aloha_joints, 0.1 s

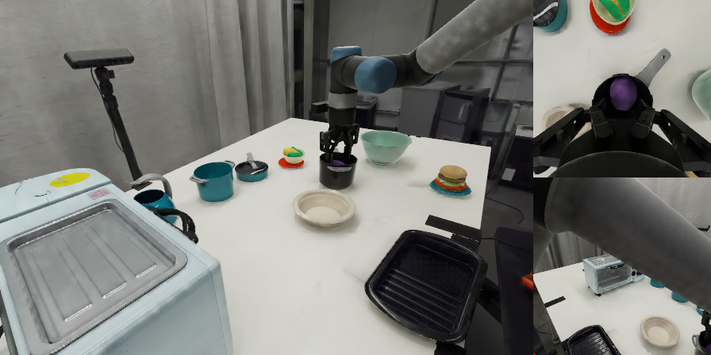R joints -221 -53 87 -123 -90 -16, 600 -340 88, -1 1 -100, -42 -91 0, 64. Camera 347 422 430, 50 -73 -46, -84 -54 -5
[-3.852, -0.930, 1.522, -2.152, -1.570, -0.272, 0.75]

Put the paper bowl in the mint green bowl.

[-3.853, -0.951, 1.511, -2.125, -1.569, -0.273, 0.71]
